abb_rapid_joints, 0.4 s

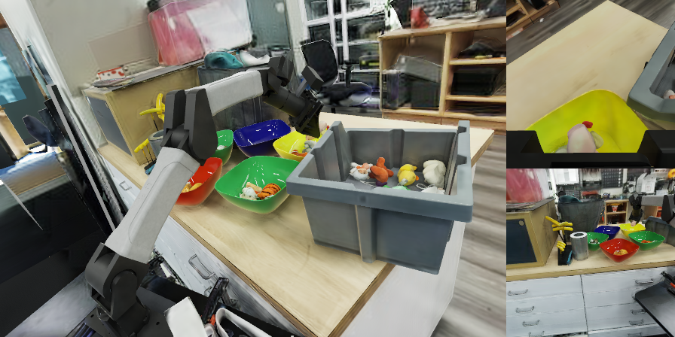R joints -8 150 146 -43 28 43, 623 -136 110, 54 -54 -65, -81 -55 -21, 34. Camera -103 -418 437, 71 52 -46, 48 -85 -22
MoveAbsJ [-7.6,149.9,146.1,-43.2,27.8,42.9], vmax, fine, tool0;
g_MoveTo 33.8;

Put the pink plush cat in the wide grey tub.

MoveAbsJ [-7.5,150.5,147.9,-44.2,27.8,43.0], vmax, fine, tool0;
g_MoveTo 30.4;
